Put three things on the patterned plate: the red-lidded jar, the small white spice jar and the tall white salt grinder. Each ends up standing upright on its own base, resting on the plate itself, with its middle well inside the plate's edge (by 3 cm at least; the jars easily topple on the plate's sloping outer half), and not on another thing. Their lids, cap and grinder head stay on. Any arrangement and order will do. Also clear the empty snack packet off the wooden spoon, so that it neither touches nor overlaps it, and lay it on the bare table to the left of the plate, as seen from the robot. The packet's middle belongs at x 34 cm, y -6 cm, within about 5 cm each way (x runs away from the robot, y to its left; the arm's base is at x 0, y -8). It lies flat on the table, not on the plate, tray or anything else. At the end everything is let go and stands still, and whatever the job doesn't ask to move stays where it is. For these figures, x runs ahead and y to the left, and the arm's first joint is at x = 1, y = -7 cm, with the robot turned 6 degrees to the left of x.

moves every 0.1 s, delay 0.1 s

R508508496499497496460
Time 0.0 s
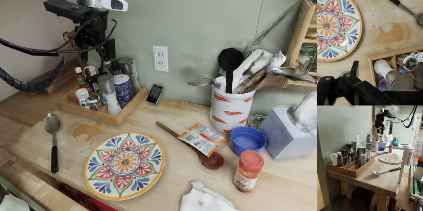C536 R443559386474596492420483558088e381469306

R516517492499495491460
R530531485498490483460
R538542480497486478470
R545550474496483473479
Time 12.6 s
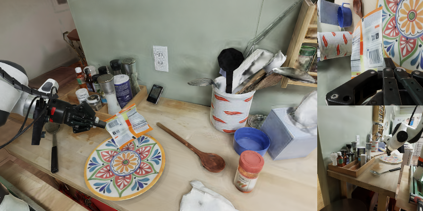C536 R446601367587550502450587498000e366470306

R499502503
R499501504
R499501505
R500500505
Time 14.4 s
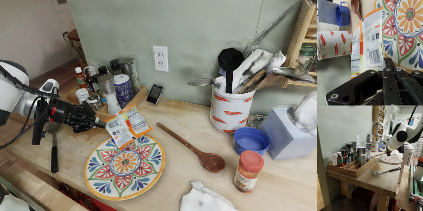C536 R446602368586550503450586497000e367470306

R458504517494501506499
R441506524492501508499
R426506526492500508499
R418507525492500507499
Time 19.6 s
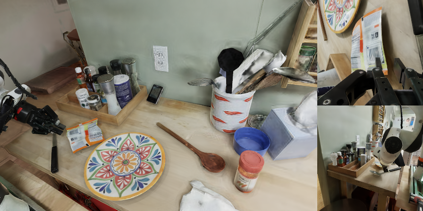C536 R394618384577564491436576488026e374474335

R487454505517526515500
R494455507519530517500
R499457508519531518500
R502463509519532519540
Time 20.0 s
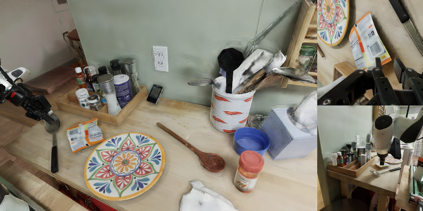C536 R390606388559578481425562522026e369470317

R503468511519532520540
R505473515519533520540
R506476518518533521540
R507480521517533521532
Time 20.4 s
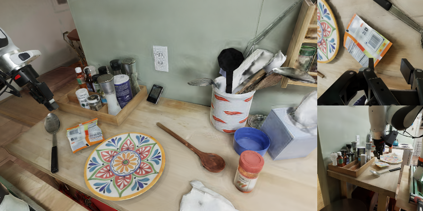C536 R392598393539590482426542553050e368470306

R507484523517533522523
R507488525516533522514
R507491526516533522505
R509493530512526517500
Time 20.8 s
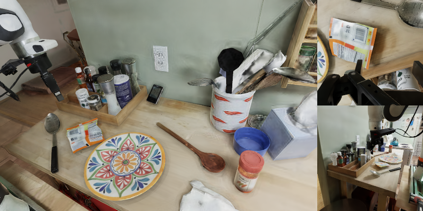C536 R397593401514599492443515580078e369470303

R511496535507518512500
R514502544503510508500
R516508553500506506500
R514512550498504505500
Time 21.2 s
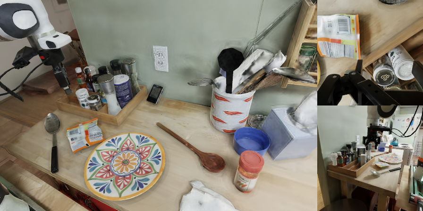C536 R404589411504600502456500590077e373469307

R511515543497502504500
R505513529496501503500
R500510516496501502500
R496507507497500502500
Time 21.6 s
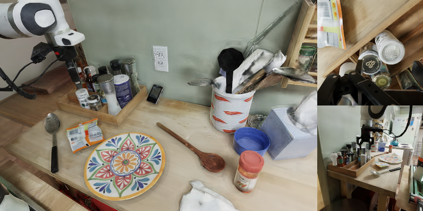C536 R408591422501600502458499591077e379470319

R494504501497500501500
R494503498497500501500
R494503498497500501500
R494503498497500501500
R494503498
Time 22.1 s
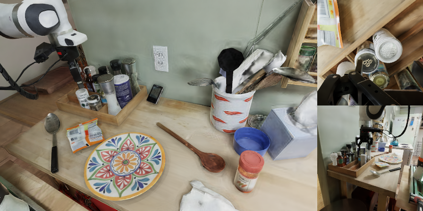C536 R409592424501600501458499591077e380470322

R494502499
R496501500
R497500500
hold
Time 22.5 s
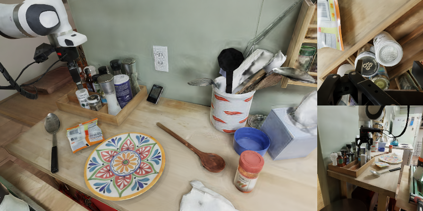C536 R407593423500600499458501591077e380470322

hold
hold
hold
hold
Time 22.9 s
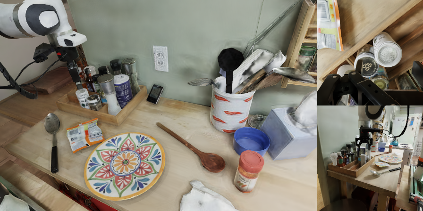C536 R407593424500600499458501591077e380470323

hold
R497513501
R494526503
R495539503
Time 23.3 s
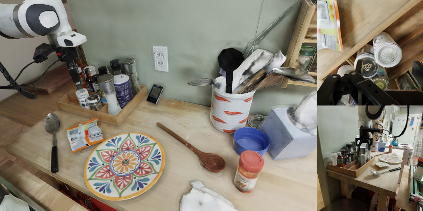C536 R407594424500600499458501591077e380471324

R496548503
R499542502
R500531501
R500517501
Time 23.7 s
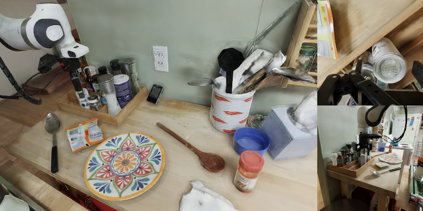C536 R405605424500600497458502591077e383472330

R501507501
R501502501
hold
hold
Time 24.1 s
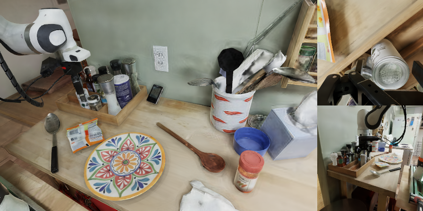C536 R405608425499600498458502591077e384473332

R500501498
R500500497501500500460
R501499498500501500460
R501498498500501500460
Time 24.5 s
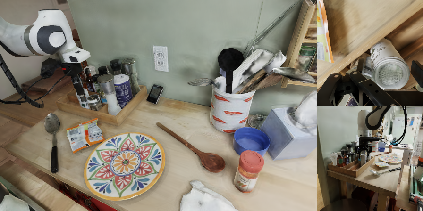C536 R405608425500600499458501591070e384473332

R501498499500500500460
R501498499500500500460
R501498499500500500460
R501498499500500500460
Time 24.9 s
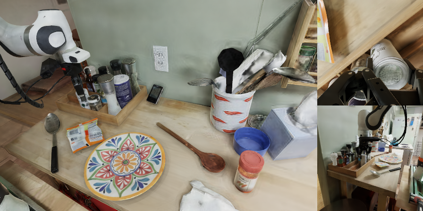C536 R405608424500600499459501591049e384473332

R501498499500500500460
hold
hold
hold
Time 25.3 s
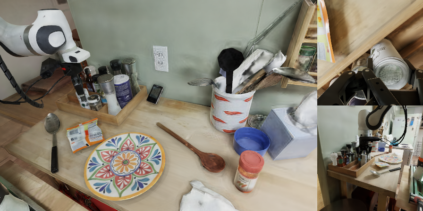C536 R406608424500600499459501591049e384472331

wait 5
R500487500
R500474500
R500454500
R499438502
R497431496
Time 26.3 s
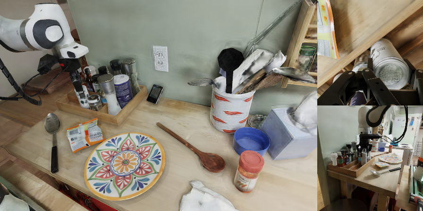C536 R406599424501600498459502591049e381471325

R494430489
R493451464
R493472441500499502490
R507492425499499503490
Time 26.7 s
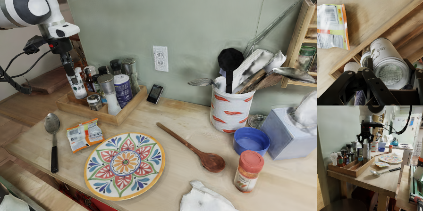C536 R406583419502600498459503591049e376470314

R521504417
R536509419500500503490
R545510424501500503490
R550510428
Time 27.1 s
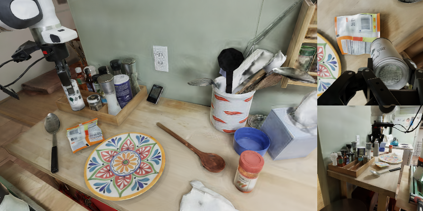C536 R413584396501600495459505591049e369470298

R553509431
R554509433501498501490
R554510434
R555510435501498500490
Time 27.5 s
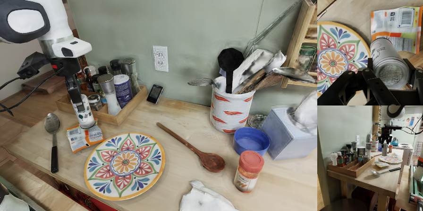C536 R429588374499600494460505592049e365473289

R556511436
R553515440501498500490
R551519443e508495512
R544526451e516493518
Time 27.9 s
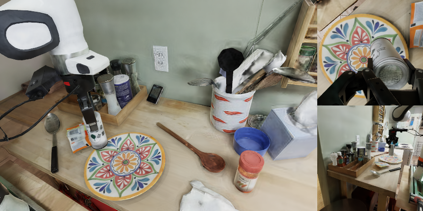C536 R444591353498600494460505592049e364473287

R539533457
R531533468
R525531477
R518522488
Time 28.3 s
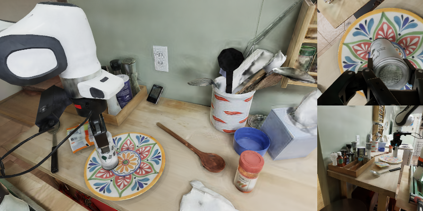C536 R453598340498600495460504592049e366472290

R514513494
R511507498
R511503499
R511502499
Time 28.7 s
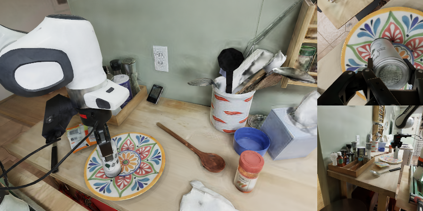C536 R455602338497600494460504591049e370471293

R510501499
R509502499
R507501500
R505500501
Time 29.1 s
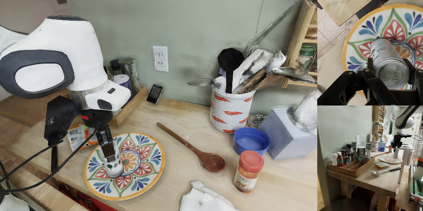C536 R456603338498600495459504591049e371471294

R503500502
R501500502
R499500502
R498500502
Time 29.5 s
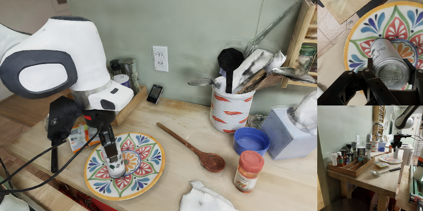C536 R458603337498600494459505591049e372471295

R498499502
R498499502
hold
hold
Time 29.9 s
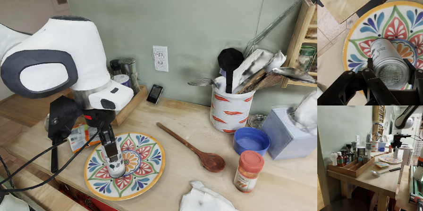C536 R457603338498600494458505591049e372471295

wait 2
R498505500
R497510500
R497513500
R497515500
R498513500
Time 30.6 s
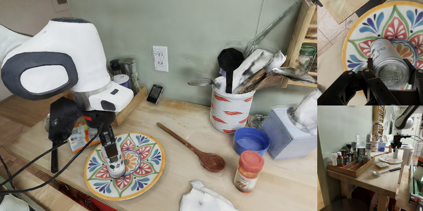C536 R457604338498600495458504591049e373470295

R498511500
R499508500
R498506500
R498505500500501500524
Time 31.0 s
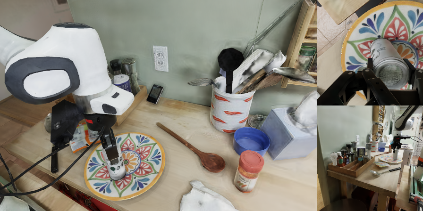C536 R457606338498600494458504591049e374470296

R498505500500501500524
R498504500500501500524
R498504500500501500518
R498504499500501500510
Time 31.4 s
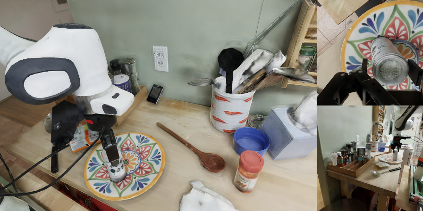C536 R457606338498600495458504591068e375470297

R498503499
R499502499
hold
hold
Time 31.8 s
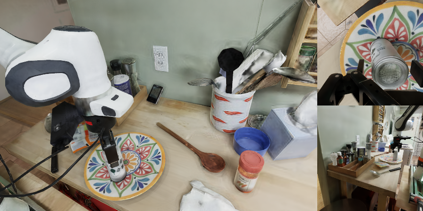C536 R457607338498600495459504591073e375470297

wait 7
R500486500
R500473500
R501452499
R501435499
R521438497503492497514
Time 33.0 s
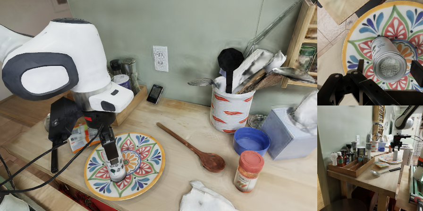C536 R458600338498600494459504591073e371471293

R540448494506485495514
R561469489509477493512
R575487485510473493500
R586500486510470493500
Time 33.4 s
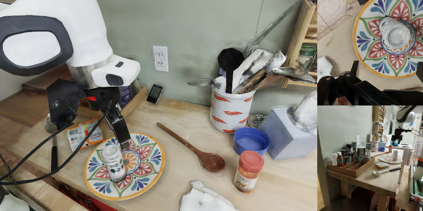C536 R472587335507600504445501584088e370472289

R591507490510469493500
R593509494509469493500
R572507498505477494500
R569506498504479494500
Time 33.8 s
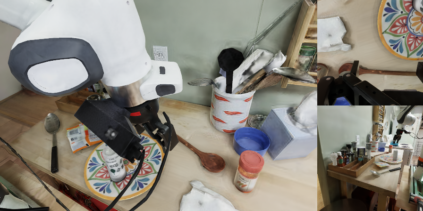C536 R493588331511598518426496568088e382471292

R553503502503483494500
R556503500504482494500
R551500500503484494500
R560501498504481493500
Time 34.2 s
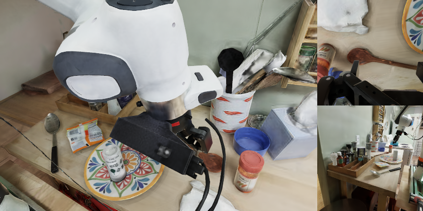C536 R509590329514595527416497554088e397472307

R551500501503483495500
R565504499503484495500
R577508496502485496500
R582511496501488498500
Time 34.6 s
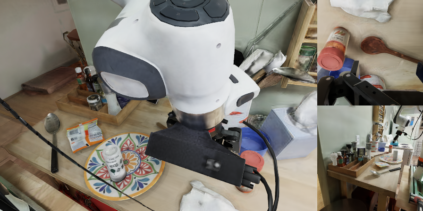C536 R522589327515593533410500544088e407476321

R583516496500491499500
R569518501500494500500
R556516506501495501500
R537511510502495501500
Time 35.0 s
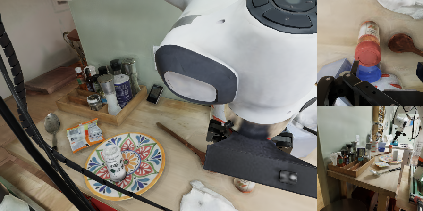C536 R541591323515594532408501539088e423487332

R524505512503496500500
R514500513504496499500
R509498514505497499500
R507497514505497499500
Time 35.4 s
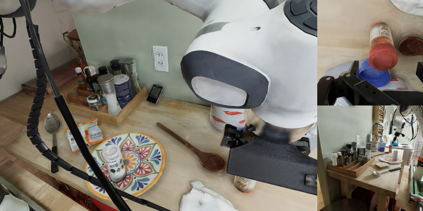C536 R547594322514594530407502538088e430493334

R506497514505497499500
R505499511504497499500
R503500507503498500500
R502501503
